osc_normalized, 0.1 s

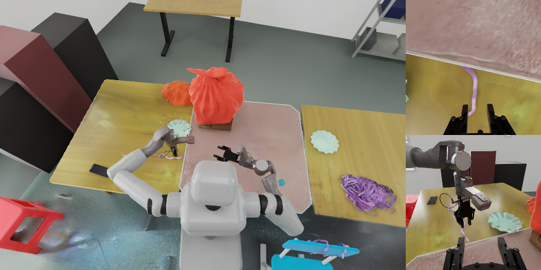R 337 -38 237, 42 90 -11, 91 -42 1, 52. L 413 234 71, 1 -7 -100, -99 -14 0, 29. Camera -189 19 1307, 51 3 -86, 1 -100 -2

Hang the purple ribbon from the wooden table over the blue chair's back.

[-0.004, 0.000, -0.001, 0.000, 0.000, 0.000, -0.52, 0.002, 0.000, 0.003, 0.000, 0.000, 0.000, 0.16]
